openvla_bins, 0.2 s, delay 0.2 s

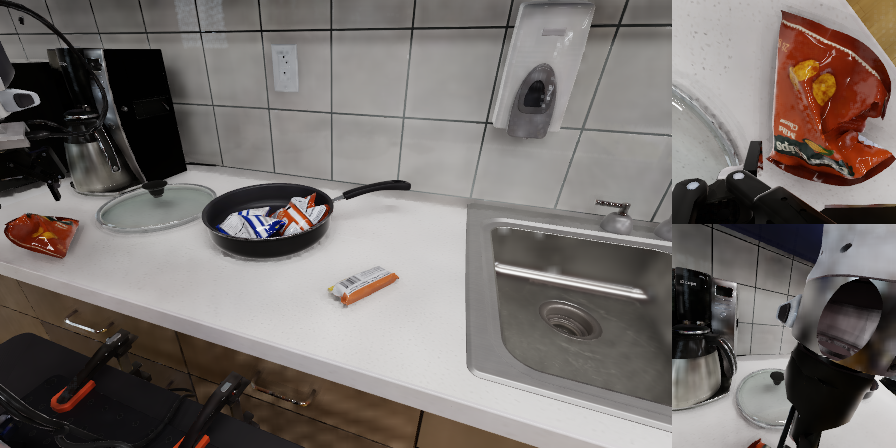R -591 -37 632, -4 81 59, -88 25 -40, 88. Camera 361, 0 -88 -47

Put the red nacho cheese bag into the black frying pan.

128 128 128 128 128 129 255
